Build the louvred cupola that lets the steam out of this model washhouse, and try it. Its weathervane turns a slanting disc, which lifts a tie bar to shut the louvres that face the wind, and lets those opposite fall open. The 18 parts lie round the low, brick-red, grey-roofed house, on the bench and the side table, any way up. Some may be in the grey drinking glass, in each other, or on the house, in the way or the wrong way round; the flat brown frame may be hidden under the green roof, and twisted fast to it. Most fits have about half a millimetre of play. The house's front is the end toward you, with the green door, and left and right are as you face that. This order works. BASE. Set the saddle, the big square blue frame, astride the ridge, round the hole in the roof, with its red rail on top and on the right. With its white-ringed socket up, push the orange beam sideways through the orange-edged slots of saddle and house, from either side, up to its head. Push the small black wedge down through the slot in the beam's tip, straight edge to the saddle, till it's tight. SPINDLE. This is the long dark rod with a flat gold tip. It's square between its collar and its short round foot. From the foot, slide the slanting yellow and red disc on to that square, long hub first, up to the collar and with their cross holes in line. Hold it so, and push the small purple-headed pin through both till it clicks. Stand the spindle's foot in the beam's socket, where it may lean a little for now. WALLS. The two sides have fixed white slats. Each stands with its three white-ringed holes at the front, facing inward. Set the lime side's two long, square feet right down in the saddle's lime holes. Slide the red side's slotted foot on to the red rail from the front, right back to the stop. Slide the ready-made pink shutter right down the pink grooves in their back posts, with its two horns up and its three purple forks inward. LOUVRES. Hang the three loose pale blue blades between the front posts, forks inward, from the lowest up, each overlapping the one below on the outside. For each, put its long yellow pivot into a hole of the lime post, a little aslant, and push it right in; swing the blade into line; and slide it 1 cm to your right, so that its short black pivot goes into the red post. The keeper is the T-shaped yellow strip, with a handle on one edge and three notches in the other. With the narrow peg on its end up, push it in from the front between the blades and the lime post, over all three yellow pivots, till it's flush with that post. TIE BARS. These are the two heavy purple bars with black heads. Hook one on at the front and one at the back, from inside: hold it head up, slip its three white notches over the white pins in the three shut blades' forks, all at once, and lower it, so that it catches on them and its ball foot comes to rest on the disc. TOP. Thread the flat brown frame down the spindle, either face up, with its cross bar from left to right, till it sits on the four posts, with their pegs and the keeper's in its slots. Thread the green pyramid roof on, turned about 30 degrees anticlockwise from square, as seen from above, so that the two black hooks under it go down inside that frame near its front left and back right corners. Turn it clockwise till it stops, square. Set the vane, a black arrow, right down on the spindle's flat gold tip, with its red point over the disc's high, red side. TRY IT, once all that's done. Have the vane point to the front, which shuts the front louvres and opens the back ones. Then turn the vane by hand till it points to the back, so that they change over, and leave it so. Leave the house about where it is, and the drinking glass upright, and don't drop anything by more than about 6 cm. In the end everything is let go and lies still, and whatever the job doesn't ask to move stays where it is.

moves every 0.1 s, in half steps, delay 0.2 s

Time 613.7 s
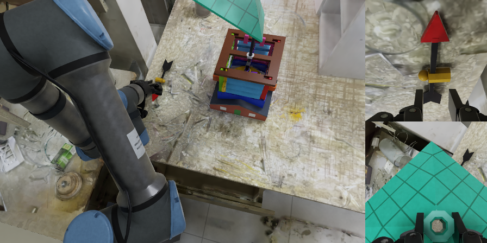C565 R529579374434573517574559532027 L450706388519571568405495532026

R520510511526472477490
R520516511526472477490
R521522512525474479490
R513516506515484484490
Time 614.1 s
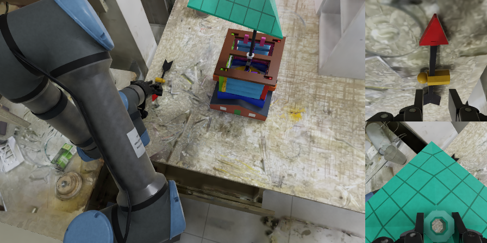C565 R533581376442579518573541554027 L450706388519571568405494532026

R512516504513484487490
R512518504516482487490
R513522506517480485490
R512526504516484487490
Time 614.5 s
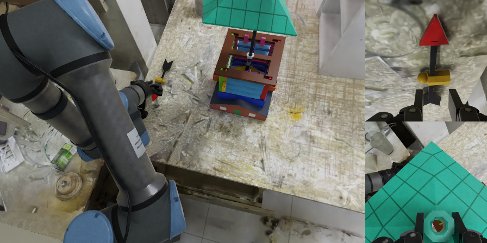C565 R536585378448583520570527566027 L450706388519571568405494532026

R512524504514486488490
R512528504516484487490
R509522505512488489490
R508522503510488490490
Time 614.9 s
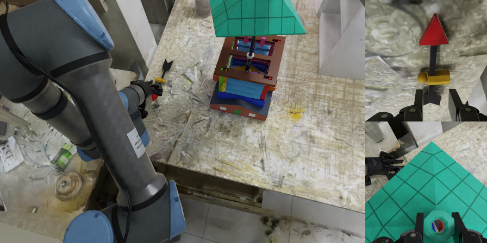C565 R538590379453585524564515575027 L450706388519571568405494532026

R508524503509490492490
R509530502510488490490
R509530502510490490490
R506518502507492495490
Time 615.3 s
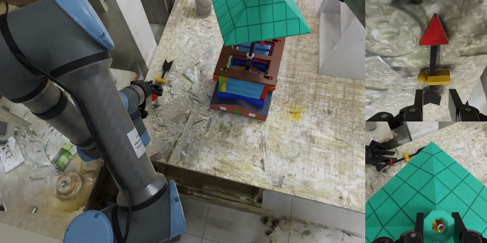C565 R539595379456586525559506580027 L450706388519571568405494532026

R503518500504496498490
R502522501504496498490
R504530501
R503528500
